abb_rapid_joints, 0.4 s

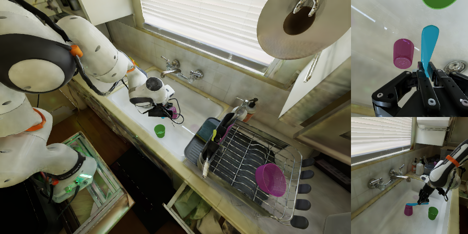R joints -33 24 29 -136 31 173 -78, 563 -35 159, 30 21 -93, -62 79 -2, 15. Camera 198 -474 837, 44 40 -81, 67 -74 0
MoveAbsJ [-33.2,23.9,28.8,-135.8,31.1,173.1,-77.6], vmax, fine, tool0;
g_MoveTo 15.2;

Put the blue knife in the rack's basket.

MoveAbsJ [-39.3,6.1,25.0,-138.5,31.7,157.3,-72.1], vmax, fine, tool0;
g_MoveTo 0.0;
